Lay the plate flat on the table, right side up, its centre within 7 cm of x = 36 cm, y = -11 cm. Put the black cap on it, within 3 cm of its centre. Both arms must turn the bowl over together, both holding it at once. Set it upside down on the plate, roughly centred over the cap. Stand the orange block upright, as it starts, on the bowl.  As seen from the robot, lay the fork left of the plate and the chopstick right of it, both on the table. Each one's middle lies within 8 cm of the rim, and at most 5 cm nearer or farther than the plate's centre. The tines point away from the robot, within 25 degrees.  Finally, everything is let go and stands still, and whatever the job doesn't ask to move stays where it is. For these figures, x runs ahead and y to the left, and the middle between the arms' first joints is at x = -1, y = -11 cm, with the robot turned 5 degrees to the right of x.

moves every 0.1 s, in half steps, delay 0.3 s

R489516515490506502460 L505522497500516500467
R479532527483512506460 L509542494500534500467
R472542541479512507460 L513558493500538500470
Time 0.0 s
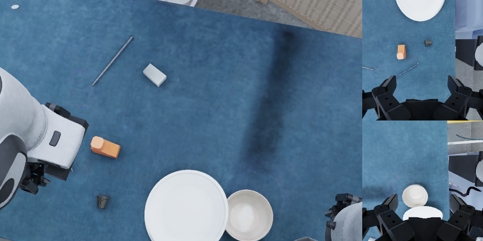C573 R560702255498600499469498405085e528615146 L442701292501600499469499405085e406616180

R474538541479512507462 L511554495502536500480
R475534534481512506470 L511548493502536500489
R473534535479514509479 L511550493502538500500
R475536536479514509488 L511552493500538500500
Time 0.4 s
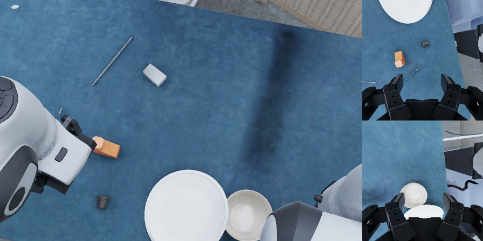C573 R555711262493598484460482410050e532610162 L445712290501600499442499418053e404615182

R475536536479512507500 L511552495500538500500
R473536537481512506500 L511552495500538500500
R471536535481512506500 L511552495502536500500
R475534534479514507500 L511552493500536500500
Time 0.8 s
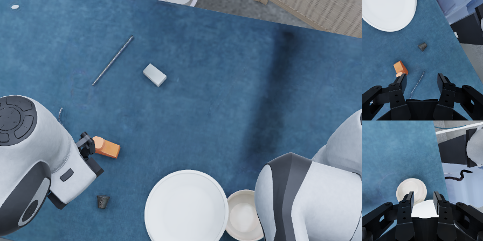C573 R550718268486595472454469417033e536609178 L447722288500600499423499436052e402614186

R475534536479514507500 L511550493500538498500
R474536539479512509500 L511550495500538498500
R473536537479512509500 L511552495502536500500
R473536537479512507500 L511554493502536500500
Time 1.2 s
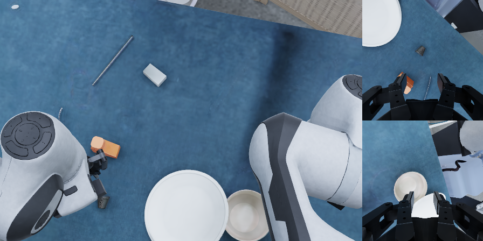C573 R544727276477588459447453429033e541612199 L449733286500600499407500464052e403612194

R475536536479512507500 L513552493502538500500
R473534537479514507500 L511552493500538500500
R473534537481514506500 L511552493500538500500
R473534537481512506500 L509546496500532500500
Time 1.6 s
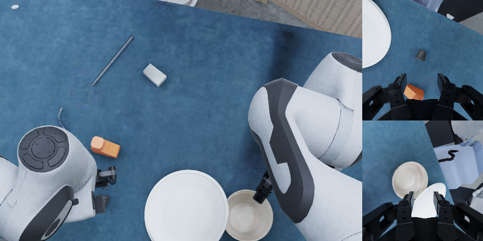C573 R538735283468580449444440443033e545619215 L452744284500600500400500492052e406610204

R473536535479512509500 L508540498502528500500
R474536539479514509500 L506520499502516500500
R479534535481512506500 L502508500
R482526529485508505500
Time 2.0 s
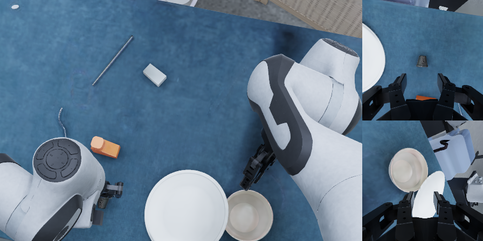C573 R533742289460571442442432456033e547628228 L453752283499600500401499514052e410609211

R483518522487508505500
R491510514492506502500
R494510512494504501500
R492508512494504501500
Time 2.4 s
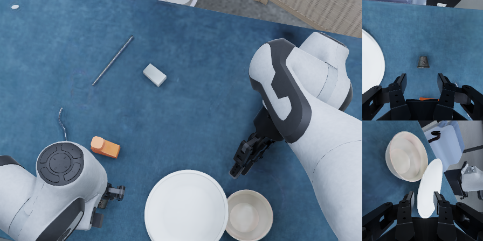C573 R529748295453562438442425469033e550638238 L453753283500600500401500515052e412608214

R490512512493504504500
R492514510495502503500
R494508510494502501500
R492506510494504501500
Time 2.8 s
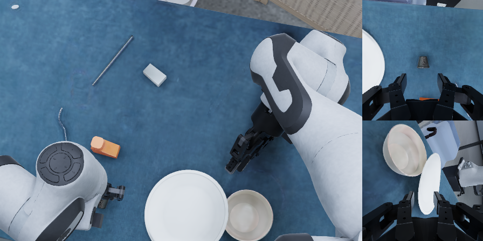C573 R528750297450559436442423473033e550642241 L453753283500600501401500515052e412608214

R492510512495504503500
R495510507
R498502502
hold
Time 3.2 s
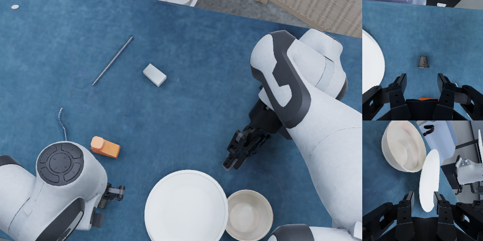C573 R527752299448556436443421477033e551646244 L453753283500600500401500515052e412608214

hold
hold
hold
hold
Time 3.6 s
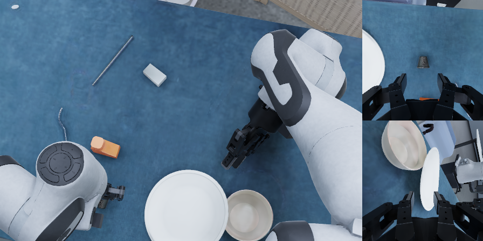C573 R526752299448556435443421478033e551647244 L453753283500600500401500515052e412608214

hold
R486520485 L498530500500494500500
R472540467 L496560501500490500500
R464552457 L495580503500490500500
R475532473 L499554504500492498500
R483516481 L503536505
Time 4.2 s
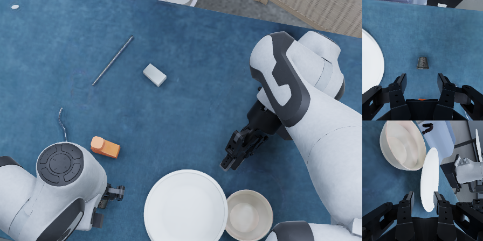C573 R524756296447555435443420479033e551647244 L452759283499600500401499511052e415609218

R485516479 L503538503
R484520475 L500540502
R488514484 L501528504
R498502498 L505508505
